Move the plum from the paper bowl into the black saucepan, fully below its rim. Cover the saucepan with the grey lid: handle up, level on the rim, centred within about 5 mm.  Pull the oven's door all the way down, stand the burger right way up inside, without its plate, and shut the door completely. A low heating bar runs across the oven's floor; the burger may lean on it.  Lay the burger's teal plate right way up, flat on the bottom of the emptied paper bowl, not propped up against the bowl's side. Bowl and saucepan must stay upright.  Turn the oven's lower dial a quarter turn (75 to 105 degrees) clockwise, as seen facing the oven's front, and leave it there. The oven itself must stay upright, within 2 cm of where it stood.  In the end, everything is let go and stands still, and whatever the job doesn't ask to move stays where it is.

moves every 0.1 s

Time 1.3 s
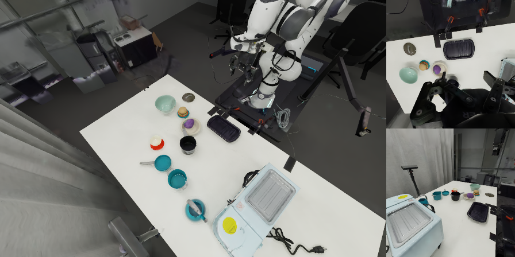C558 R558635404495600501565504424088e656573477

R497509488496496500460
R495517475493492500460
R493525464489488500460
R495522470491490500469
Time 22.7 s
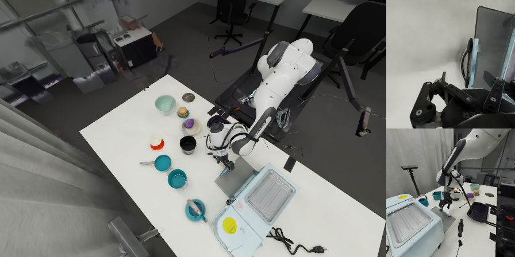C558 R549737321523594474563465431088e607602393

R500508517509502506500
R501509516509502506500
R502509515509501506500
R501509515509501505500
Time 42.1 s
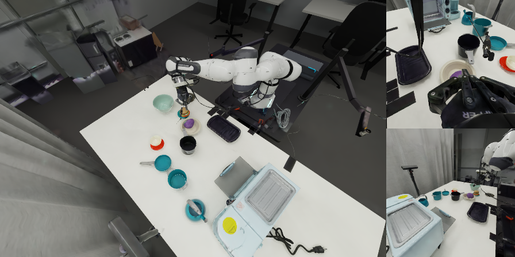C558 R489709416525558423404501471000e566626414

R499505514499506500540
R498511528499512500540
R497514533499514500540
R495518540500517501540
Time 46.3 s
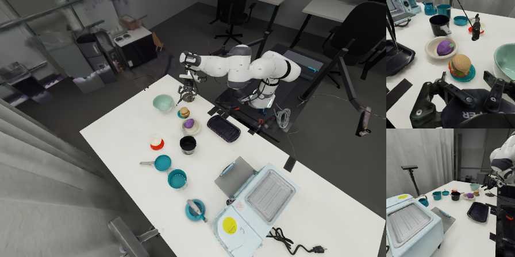C558 R485724450484557419402500520088e561629423

R494513482496507491500
R491519472495509489500
R488521467495509490500
R488517471497507493500
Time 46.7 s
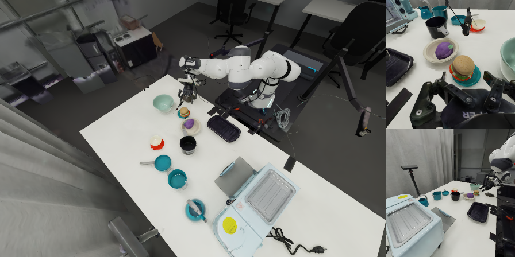C558 R484729444484555418404510525088e561629422

R489514476498505496500
R490511481499503498500
R491510484
R492510487
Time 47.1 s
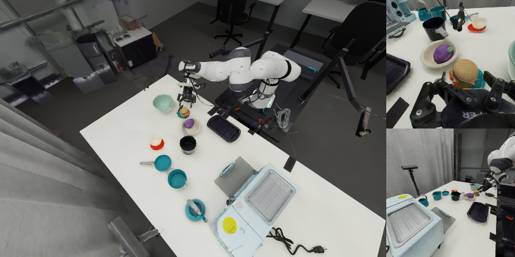C558 R483732437484554418405514527088e562630420

R493509489
R493509490
R493509491
R493509491
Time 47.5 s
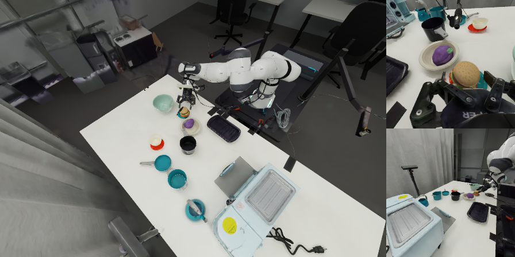C558 R482733434484554417405514528088e562630419

R494510492
R495509494
R496508496
R496507498
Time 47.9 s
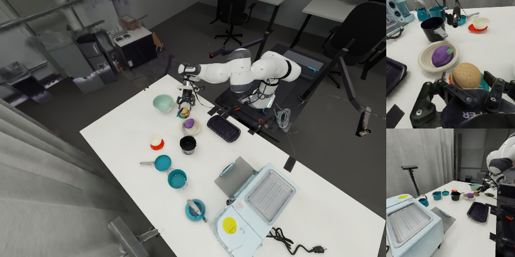C558 R482734432484554417405514528088e563631419

R496506500
R496506500
R496506500
R497506500
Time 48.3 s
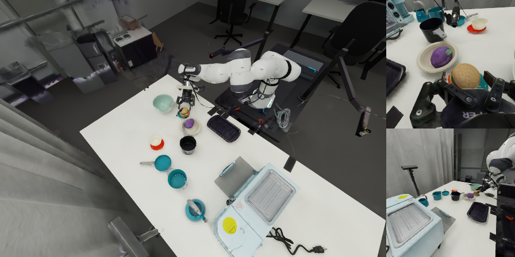C558 R481734432483553417405514529088e563631418

R499506500
R500505501
R500503501
R500500502
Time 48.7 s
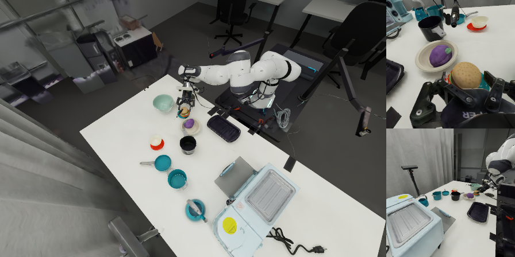C558 R481736432483554418405514529088e563633418

R499498502
R500497502
R500498501
hold
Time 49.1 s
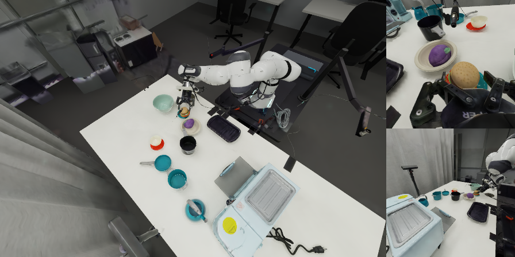C558 R480736433483555418405514529088e563633417

hold
R502500499
R502500499
R502500499
R501499499
R501499499
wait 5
R501500500500500500460
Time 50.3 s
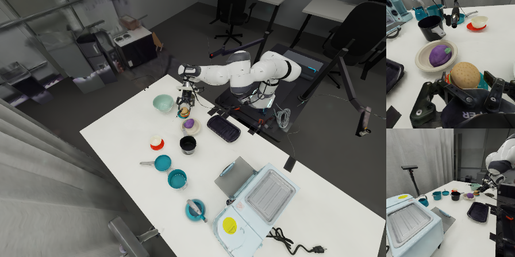C558 R480736432483555418405514529088e563633417

R501500500500500500460
R501500500500500500460
R501500500500500500460
R501500500500501500460
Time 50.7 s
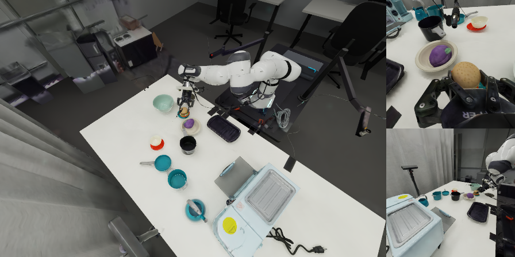C558 R480736432483554418405514529065e563633417

R501500500500501500460
R501500500500501500460
R501500500500501500460
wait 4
R501485500
